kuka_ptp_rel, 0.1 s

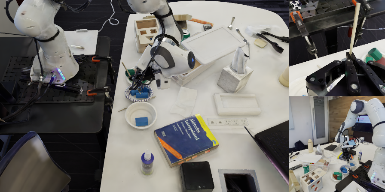R joints -11 36 -1 -123 10 110 3, 321 -34 166, -71 31 -64, 41 91 -1, 5. Camera 354 -813 1076, 2 59 -81, 100 -3 0

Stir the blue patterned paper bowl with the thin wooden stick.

PTP_REL {A1 0.31, A2 0.12, A3 0.56, A4 0.25, A5 0.35, A6 0.03, A7 0.61}
GRIP(0.1)
